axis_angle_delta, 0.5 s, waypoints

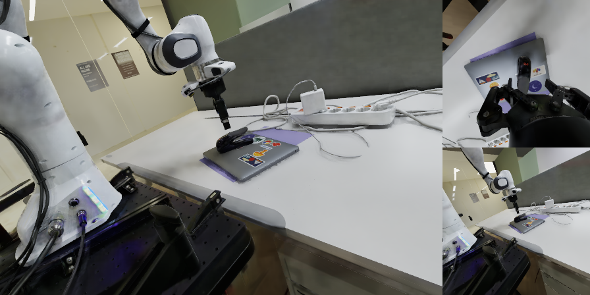R 467 -31 103, 1 1 -100, 61 79 2, 84. Camera -30 -608 320, 57 74 -35, 68 -67 -31

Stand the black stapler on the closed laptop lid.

position: -0.9 0.0 5.4; rotation: -0.59 0.75 -0.29 1.1; gripper: 8.4
